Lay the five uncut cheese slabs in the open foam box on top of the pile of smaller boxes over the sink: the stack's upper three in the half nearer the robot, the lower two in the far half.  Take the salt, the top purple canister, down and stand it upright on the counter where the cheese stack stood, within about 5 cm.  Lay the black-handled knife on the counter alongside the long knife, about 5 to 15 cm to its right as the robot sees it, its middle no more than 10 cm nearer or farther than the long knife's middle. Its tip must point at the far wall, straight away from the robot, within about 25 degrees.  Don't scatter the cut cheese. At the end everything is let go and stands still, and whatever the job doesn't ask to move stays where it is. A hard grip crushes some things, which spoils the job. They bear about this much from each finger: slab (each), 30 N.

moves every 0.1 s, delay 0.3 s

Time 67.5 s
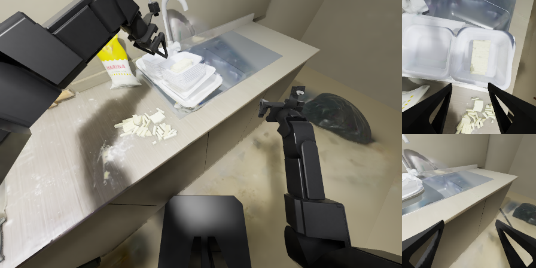C560 R568599344502526596600500498099e574610224 L453576378534590528582486444069e397538296

L447510448503493505500
L446510452503492505500
L442504457504491505500
L441505461502492503500
L441508462500492501500
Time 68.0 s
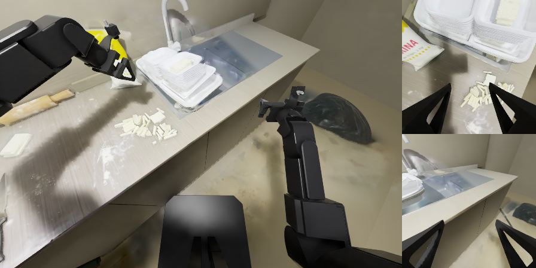C560 R568599344502526596600500498099e574610224 L424581353521590537590496457073e372537269

L439510466500491500500
L438510468500492500500
L434512470500491500500
L428514472500489500500
L426517470498489501500
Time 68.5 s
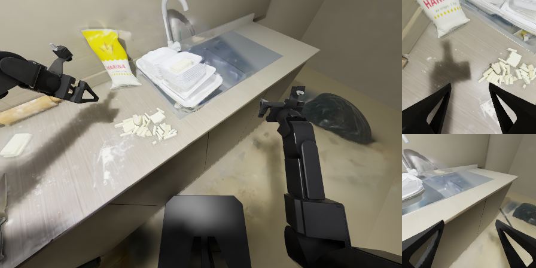C560 R568599344502526596600500498099e574610224 L394586334513590542595500470073e360526243

L426519469497489501500
L427518470498488501500
L425517469499488501500
L425517468499488501500
L422516468498487502500
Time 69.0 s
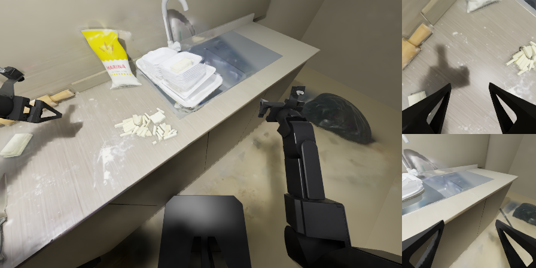C560 R568599344502526596600500498099e574610224 L362592320508589545599500483073e359514231

L426515469498489501500
L428514471499489501500
L444514479500490501500
L463515487500493500500
L485511495500497499500
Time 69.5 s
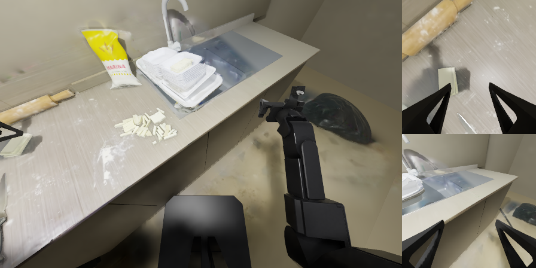C560 R568599344502526596600500498099e574610224 L329599306502590544600500497073e359512230

L494508500
L501505502
L502505503
L502505503
L503504503
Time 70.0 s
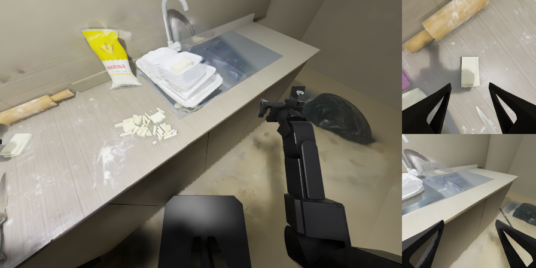C560 R568599344502526596600500498099e574610224 L315601300497590544600501505073e359516233

L503502502
hold
hold
hold
L501511505
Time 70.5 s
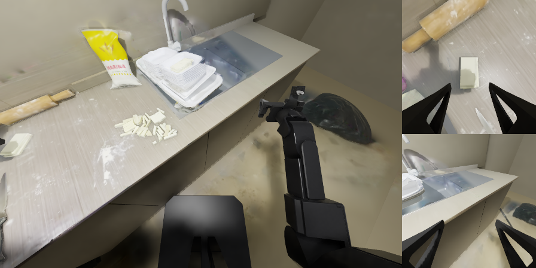C560 R568599344502526596600500498099e574610224 L316603301498590544600500505073e359517234

L501522508500499500500
L503528509
L502526507
L497518503
L495514502
L496513502
L497514504
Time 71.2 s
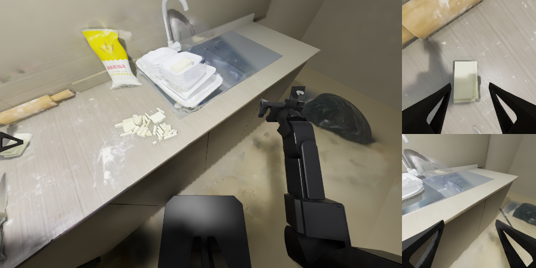C560 R568599344502526596600500498099e574610224 L318613305498589545600499506073e359525239

L498508502
L498501501
L500501501499499501495
L500501501499499501495
L502501501500501500492
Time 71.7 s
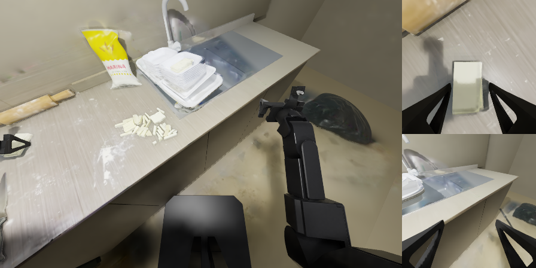C560 R568599344502526596600500498099e574610224 L317618306498590544600499506073e360530242

L501500501500501500492
L501501500499500500492
L501501500500500500492
L501500500500500500492
L500500500500500500492
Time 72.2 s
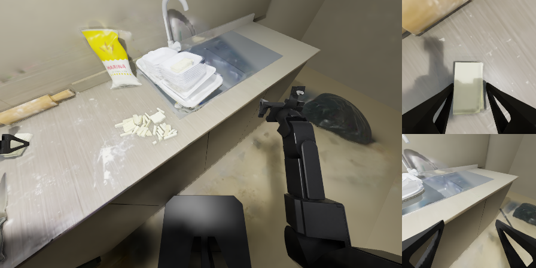C560 R568599344502526596600500498099e574610224 L316619306497590544600500507061e360530243

L501500500500501500492
L501500500500500500492
L501500500500500500492
L500500500500500500495
L500500500499500500495
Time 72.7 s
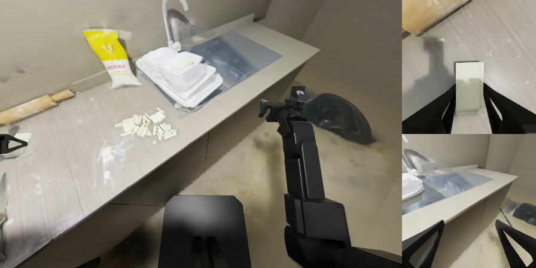C560 R568599344502526596600500498099e574610224 L316619307497590544600500507047e360530243

L500500500500500500506
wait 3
L502486498
L504473496
L515458499
L518449501501499501500
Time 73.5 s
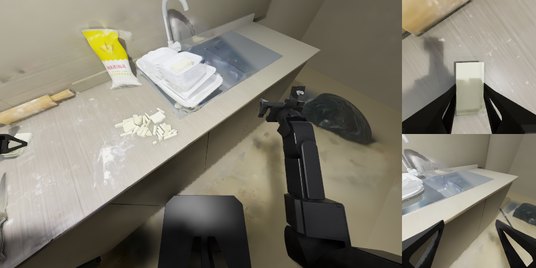C560 R568599344502526596600500498099e574610224 L316619307497590544600500507047e360529242

L542455513502499500500
L564464529504499499500
L584468539504502497500
L586468539504502497500
L582467538505502497500
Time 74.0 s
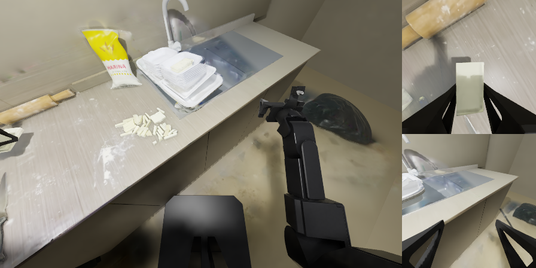C560 R568599344502526596600500498099e574610224 L326606306491591540599504514047e359517234

L580468537505501498500
L583471539504501498500
L586471539504502497500
L582469539505502497500
L579469538505501498500e511540543
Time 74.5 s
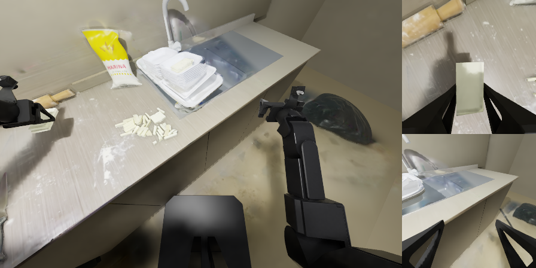C560 R568599344502526596600500498099e574610224 L361596321488591539598504521047e359518235

L575469540505500498500e518539553
L576473542504499495500
L562474545503496499500
L551476548502493499500
L536480552501489499500
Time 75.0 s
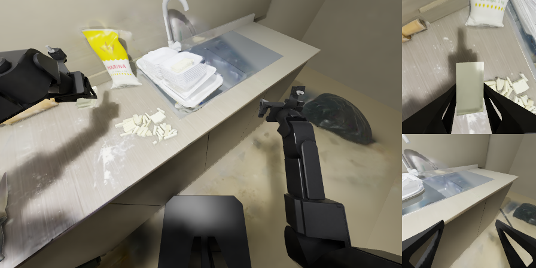C560 R568599344502526596600500498099e574610224 L395587336488591540597502525047e364535253

L525481555500487500500e542478558
L512485545500488501500e534474542
L503485535501491502500
L495493517500494500500
L493496507500496500500
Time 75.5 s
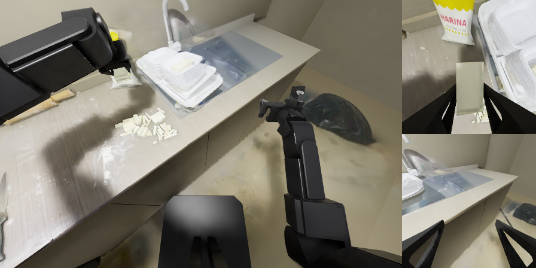C560 R568599344502526596600500498099e574610224 L423578358486591539593499537047e384536286

L493496501
L494495501
L495495501
L495495501
L495495501
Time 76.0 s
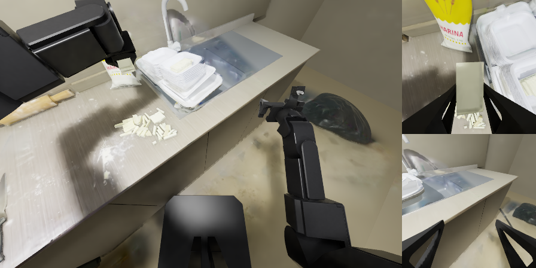C560 R568599344502526596600500498099e574610224 L425576367481590538590500544047e391532294

L495496501
L497498500
L497499500
L497499500
L497499499
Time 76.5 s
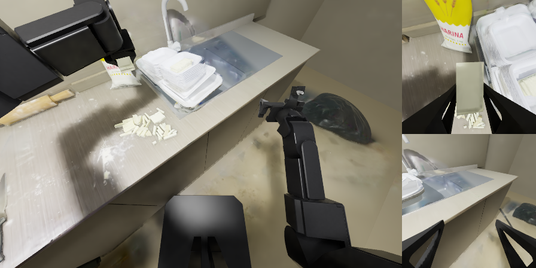C560 R568599344502526596600500498099e574610224 L425575368481590538590500544047e391532294

L498499499
L498499500
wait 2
B504495500
B507492499
B510488498
B512485497
B513484497
B513484497
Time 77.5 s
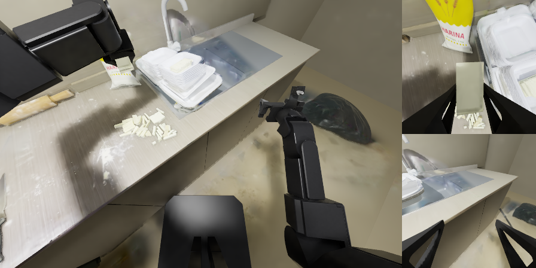C560 R568599344502526596600500498099e574610224 L424575367481590538589500545047e391532294

B513484497
B513485497
B513485497
B512485496
B512485496
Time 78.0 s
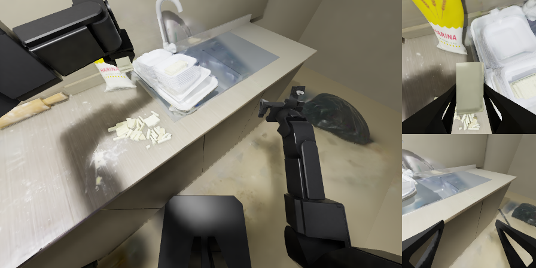C560 R568599344502526596600500498099e574610224 L424575367481590538589500545047e391532293

B513485497
B513484497
B513484497
B513484497
B513484496
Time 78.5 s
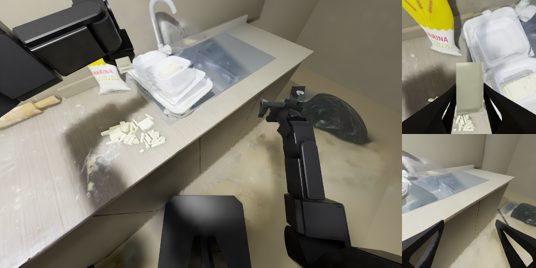C560 R568599344502526596600500498099e574610224 L424575367481590538589500545047e391532294

B512484496
B512484497
B512484497
B512484497
B513485497
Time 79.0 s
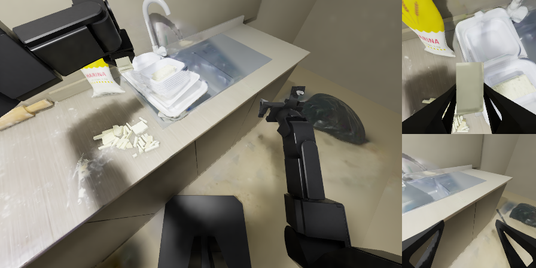C560 R568599344502526596600500498099e574610224 L424575367481590538589500545047e391532293

B513485496
B513485496
B513484497
B513484497
B512484497
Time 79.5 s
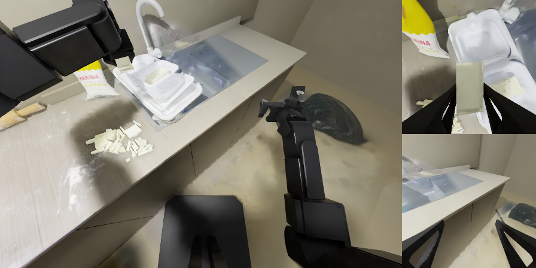C560 R568599344502526596600500498099e574610224 L424575367481590538589500545047e391532293

B512484497
B512484497
B512484496
B513484497
B513485496
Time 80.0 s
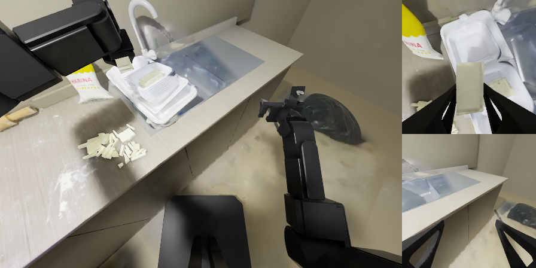C560 R568599344502526596600500498099e574610224 L424575367481590538589500545047e391532294

B510488498
B506492499
B503495499
hold
hold
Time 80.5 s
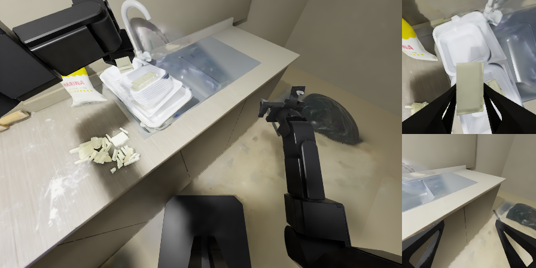C560 R568599344502526596600500498099e574610223 L424575367481590538589500545047e390532293

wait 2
L491502509498494498500
L482505519497488496500
L472507533496480494500
L469510539495476491500e532492525
L470517535496479493500e532495523
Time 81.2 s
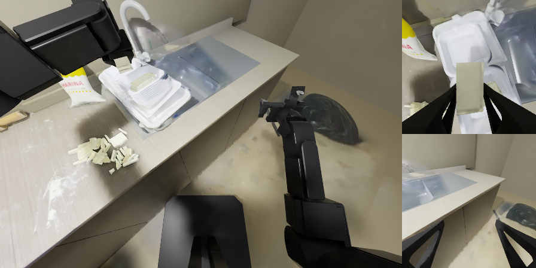C560 R568599344502526596600500498099e574610224 L421576369480591535587500549047e392531295

L469521526497485498500
L482533512497491498500
L492538504498495499500
L501536499497499499500
L504528498
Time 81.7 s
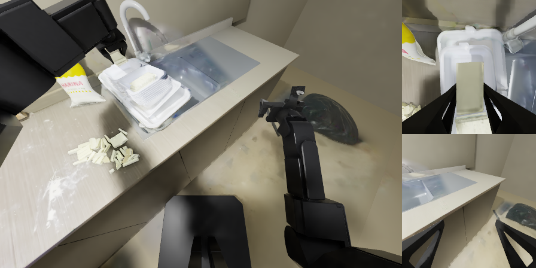C560 R568599344502526596600500498099e574610224 L408582385480595525570495572047e404531303

L504521500
L505520500
L506516499
L507512497
L506505499500501499524
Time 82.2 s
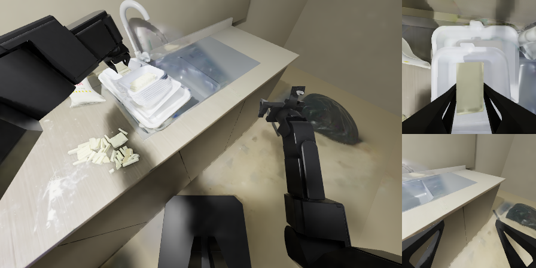C560 R568599344502526596600500498099e574610224 L406594387480595524568496573047e407536304

L505503500500501499524
L505503499500501499515
L505503499
L504504499
L502503499
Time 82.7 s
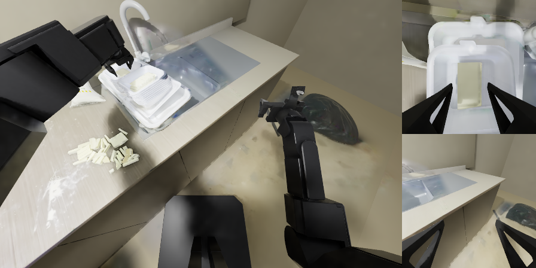C560 R568599344502526596600500498099e574610224 L406596386480595523568496574069e408538304

L502502499
hold
hold
hold
hold
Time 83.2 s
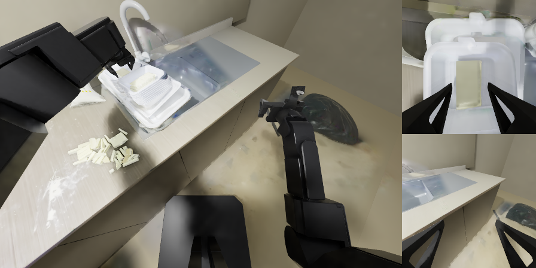C560 R568599344502526596600500498099e574610224 L407597386481595523568496573069e408539304

R492491505500497500488 L500486499
R483481510501494500488 L501472498
R473466518503491501474 L503456497503505504500
R469458521504490501481 L499444494507510508500
R469457521505490500472 L510446488510518512500
R468460520504490500483 L522452483511524515500
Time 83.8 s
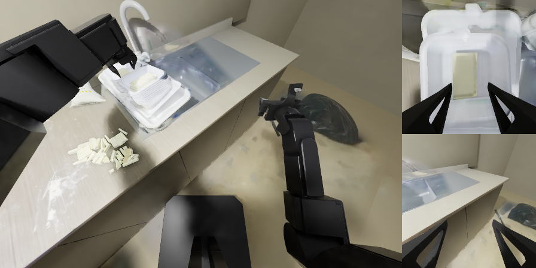C560 R564597346497528596600500503082e574610227 L411593385483596522569496572069e407537303

R468461519503490500472 L538466483516527511489
R467461519504490501482 L542475485522525507489
R468462520503490501472 L544489482522524503480
R466466520502490501483 L545496481521524502487
R471471518502492501480 L546493482522523502481
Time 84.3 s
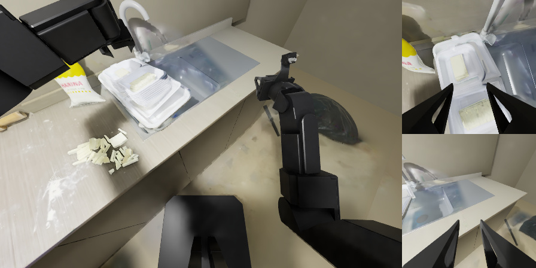C560 R550579356481524595598500520034e574607244 L421571380479584550589496545061e394532296

R475479515500493501489 L545490483523522502488
R485491508499496501500 L544492482522522502481
R493497504 L542494482522521503487
R496502501 L538494484521520503484e496525483
R496502501 L536495485520519503491e498522485
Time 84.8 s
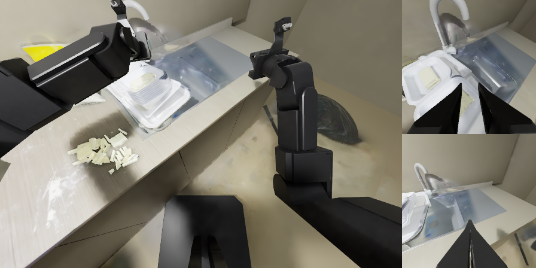C560 R538565364469521593595499532000e573602260 L447568373506554584599489500028e388547287

R496502501 L526498489515514501489
R497502501 L520499492510510502494
R497501500 L508499497505504502500
L502503499
L500504499
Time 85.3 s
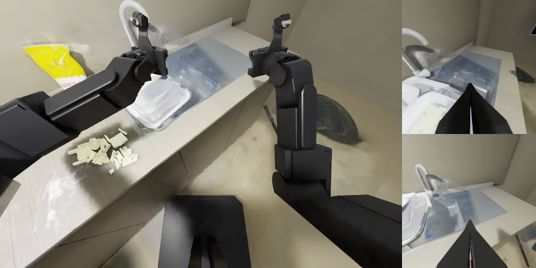C560 R537564364468521592594499533000e572602261 L466564366535523591594498465000e387557281

L500504499
L500504499
L500504499
L500503499
hold
hold
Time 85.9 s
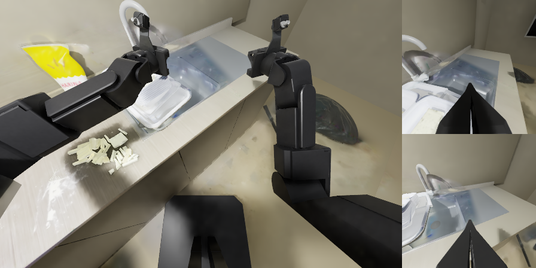C560 R536565364467521592594500533000e572602261 L467564365536520591593499463000e387558281

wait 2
B498503505
B495507510
B492511515
B490515517
B489516518
B489517519
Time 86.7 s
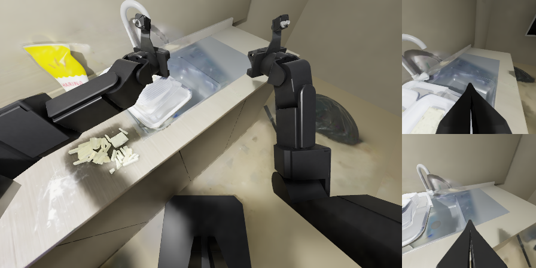C560 R536565364467521592594500533000e572602261 L468565365536521591593500463000e387558281

B489517518
B489517518
B489517518
B489517518
B489517518
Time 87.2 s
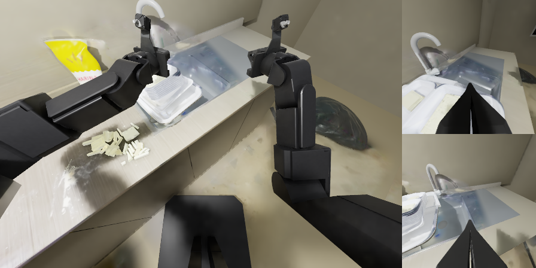C560 R536565364467521592594500533000e572602261 L468565365536521591593500463000e387558281

B488517518
B488517518
B489517518
B489517518
B489517518
